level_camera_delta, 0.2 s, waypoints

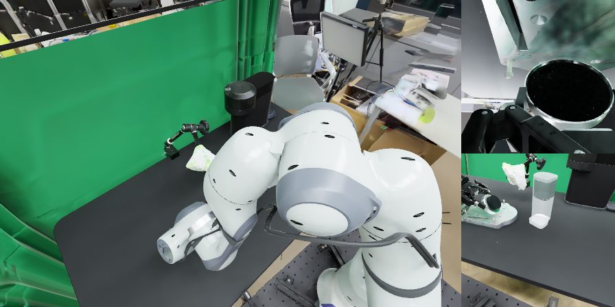R 1 804 404, 52 57 64, -78 -1 63, 82. Camera 879, 0 76 65, 100 0 0

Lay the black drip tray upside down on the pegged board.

R480525485501502498461
